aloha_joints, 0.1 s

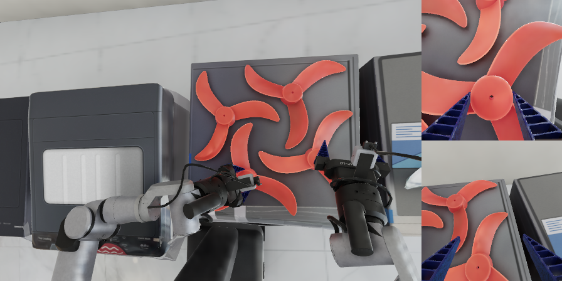R joints -2 -91 -1 -109 -62 40 -52, 487 -465 162, 78 -6 -62, -8 -100 -1, 103. L joints -82 19 -63 -85 65 64 80, 373 -191 75, 17 -53 -83, -96 -30 0, 66. Camera 453 -238 894, 6 20 -98, 2 -98 -20
[-1.426, 0.332, -1.091, -1.486, 1.141, 1.120, 1.390, 0.64, -0.038, -1.587, -0.018, -1.896, -1.076, 0.694, -0.913, 0.99]

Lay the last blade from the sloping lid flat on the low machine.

[-1.403, 0.320, -1.110, -1.467, 1.124, 1.096, 1.401, 0.25, -0.038, -1.587, -0.018, -1.896, -1.076, 0.694, -0.913, 1.00]
